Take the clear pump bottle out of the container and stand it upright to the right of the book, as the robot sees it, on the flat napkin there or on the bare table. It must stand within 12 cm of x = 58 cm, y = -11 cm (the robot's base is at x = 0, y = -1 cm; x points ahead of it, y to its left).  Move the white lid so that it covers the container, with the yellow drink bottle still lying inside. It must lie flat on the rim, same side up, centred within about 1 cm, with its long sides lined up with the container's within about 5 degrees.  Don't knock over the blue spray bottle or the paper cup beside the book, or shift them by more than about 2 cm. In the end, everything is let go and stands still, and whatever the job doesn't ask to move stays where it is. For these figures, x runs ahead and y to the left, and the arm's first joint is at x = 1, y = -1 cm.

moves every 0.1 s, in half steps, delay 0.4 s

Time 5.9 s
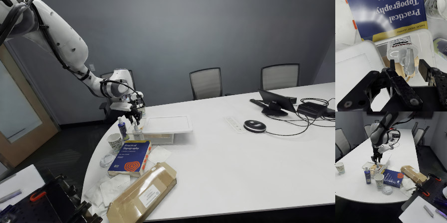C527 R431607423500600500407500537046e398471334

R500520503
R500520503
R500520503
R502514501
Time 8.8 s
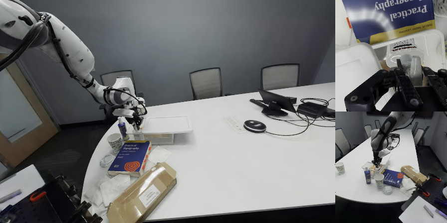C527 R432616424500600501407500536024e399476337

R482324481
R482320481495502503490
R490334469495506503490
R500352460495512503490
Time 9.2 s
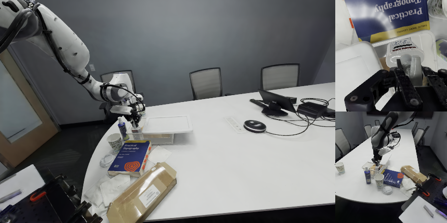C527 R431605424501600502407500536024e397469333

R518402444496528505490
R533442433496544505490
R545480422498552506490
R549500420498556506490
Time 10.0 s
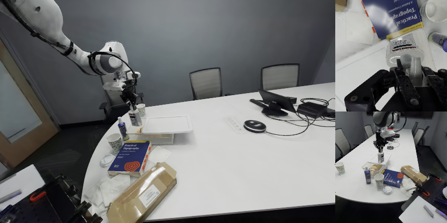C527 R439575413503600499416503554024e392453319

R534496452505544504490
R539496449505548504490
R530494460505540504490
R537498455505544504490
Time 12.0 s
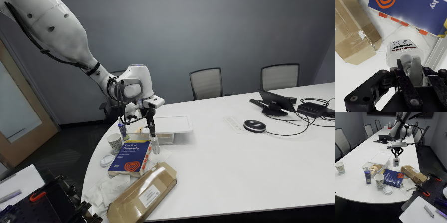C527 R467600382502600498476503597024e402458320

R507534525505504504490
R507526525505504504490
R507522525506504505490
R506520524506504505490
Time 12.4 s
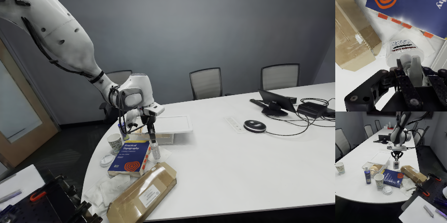C527 R466609381502600498477503597024e405463323

R506520524506502505490
R506520524505502504490
R506518524505502504490
R506514524505502504490
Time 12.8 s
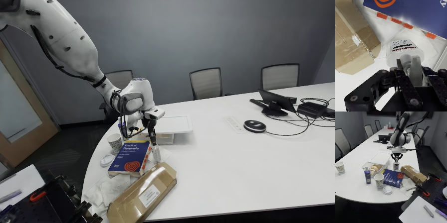C527 R466613381502600498477503597024e406465325

R504508522505502504490
R504504522505502504490
R504500522506502505490
R504500522506502505490
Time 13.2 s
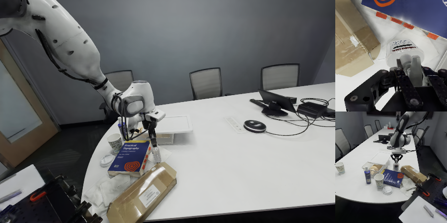C527 R467616381502600498477503597024e407467326

R504500522505502504490
R504502517
R501502511
R499502504
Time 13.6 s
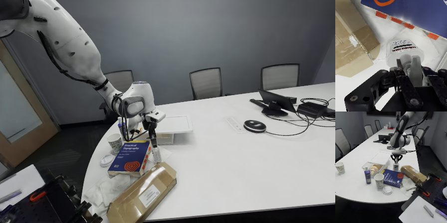C527 R467616381502600498477502597024e407468326

hold
hold
R497500497
R497500497
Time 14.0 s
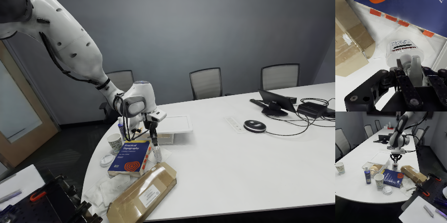C527 R467616384502600500478500597024e408468326

hold
hold
hold
hold
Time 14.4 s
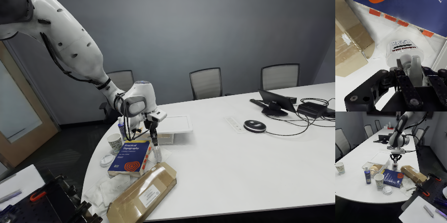C527 R467616384501600500478500597024e408469326

R498500499500500500522
R498498499500500500522
R498498499500500500522
R498498499500500500514
R500480500500500500505
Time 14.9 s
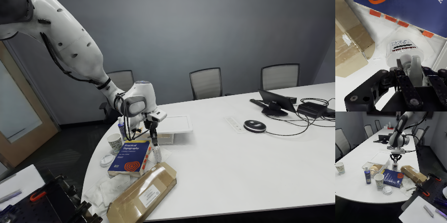C527 R467616384501600500478500597024e408469326

R500464500
R500422500
R498380499
R506364505503504500500
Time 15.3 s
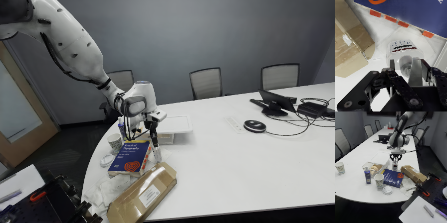C527 R467616384500600500478501597046e408468326

R511364512507506498500
R522410530517516499500
R531458546526524501500
R541500557531530504500
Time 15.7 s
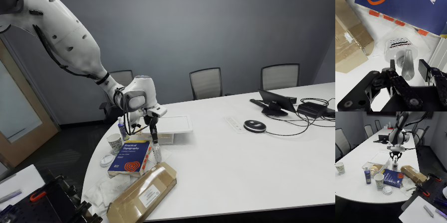C527 R468608386499600501478499598046e407465324

R554524569536530502500
R549528554525522498500
R549538554523520499500
R545540555521518497500
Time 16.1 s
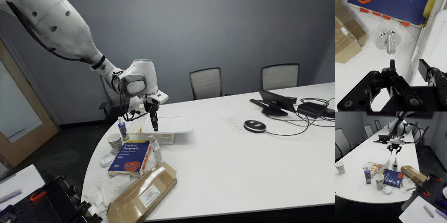C527 R471594391498599510486490598046e405459319

R543540557521516497500
R540540548514510496500
R537540540508506497500
R532534533504504495500
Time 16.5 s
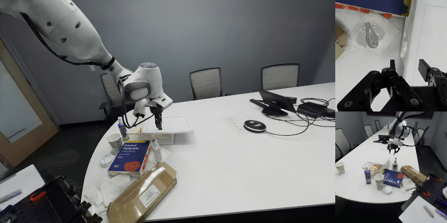C527 R476597399498597524498476597046e410463319

R527530529504504495500
R524524524502504494500
R521522521502504494500
R520520520502502494500
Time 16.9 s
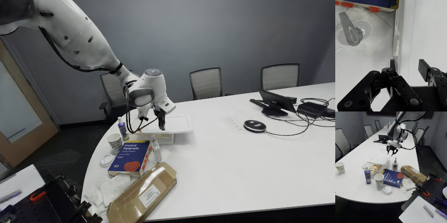C527 R480602404499596529503471596046e415469321

R520520520
R518518519
R517514515
R515510510
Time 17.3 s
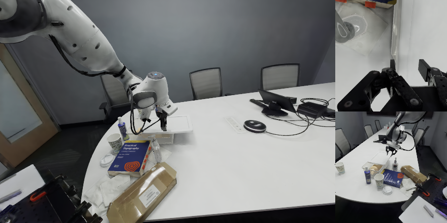C527 R482606407499595530503470595046e416473323

R513506509
R512504508
R509504505
R505504504
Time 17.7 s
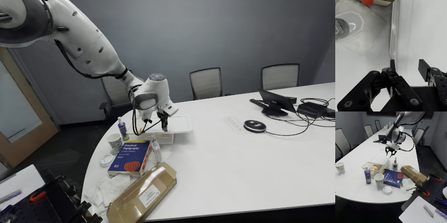C527 R483608408499595530502470595046e417475325

R502502501
hold
hold
hold
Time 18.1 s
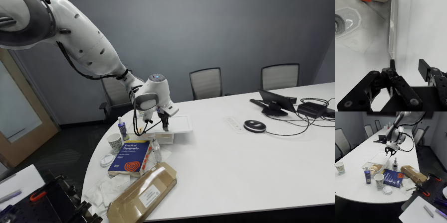C527 R484608409501595531502469595046e417476325

hold
R498512499
R499522502
R499530502
R500528503
R502526501
R503522503
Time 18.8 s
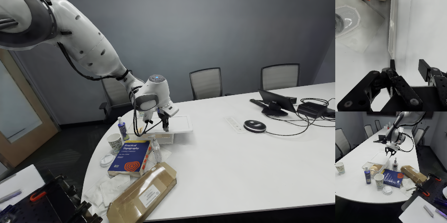C527 R485609409501595531502469595046e418477325

R503520503
R503520503
R503518503
R503514503
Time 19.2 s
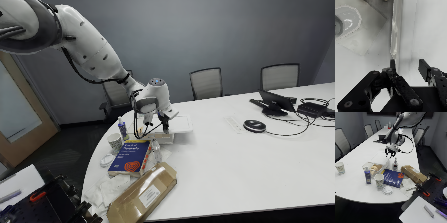C527 R484613409501595530503470595046e418480326

R503508503
R503504503
hold
hold
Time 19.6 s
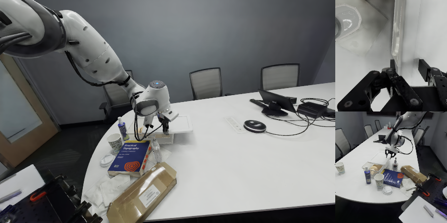C527 R484615409502595530503470595046e419481327

hold
hold
hold
R501500498502500501460
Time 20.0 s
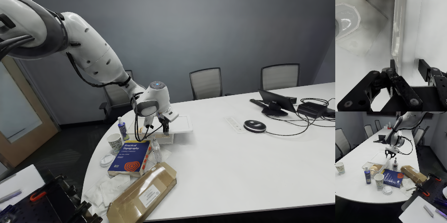C527 R484616410502595530503470595046e419482327

R501500498502500501460
R500500500502500501460
R497504495499498502467
R494506495499498502472
R494506495499498502472
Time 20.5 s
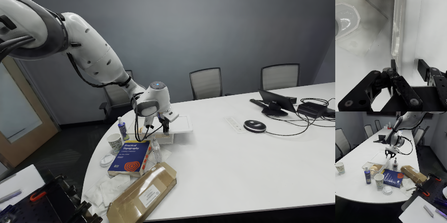C527 R485616410502595531503469595039e419482327

R494506495499498502472
R494506495
R494506495
R494506495
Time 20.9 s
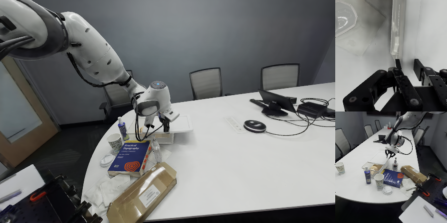C527 R485615410502595531503468595029e420482327

R494506495
R492500493
R491494492
R491482489
R488470487
R479452487
R470434489
R444434494497502500490
R421438502498504499490
R421446505498506499490
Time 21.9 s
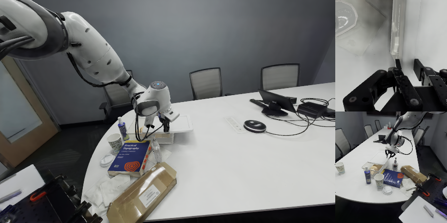C527 R485615410501595531503468595029e419482327

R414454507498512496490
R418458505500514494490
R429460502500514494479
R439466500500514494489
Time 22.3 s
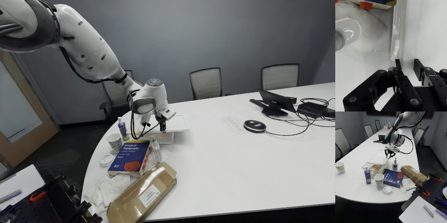C527 R478613410499595530501470595029e417477326

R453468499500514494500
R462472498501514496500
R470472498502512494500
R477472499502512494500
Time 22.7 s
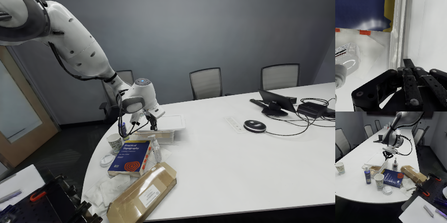C527 R463612412499596529503471596000e410473328

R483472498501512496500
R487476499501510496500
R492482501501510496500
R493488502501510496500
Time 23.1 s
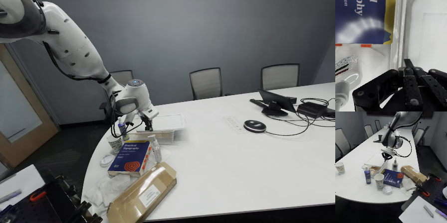C527 R458612412500596529504471596000e408472329

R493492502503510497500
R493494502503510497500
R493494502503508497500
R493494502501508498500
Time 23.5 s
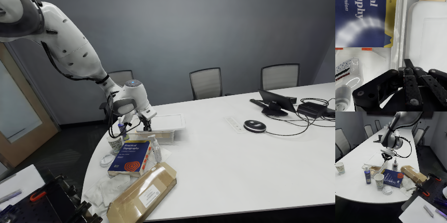C527 R457613412501596529505471596000e407471329

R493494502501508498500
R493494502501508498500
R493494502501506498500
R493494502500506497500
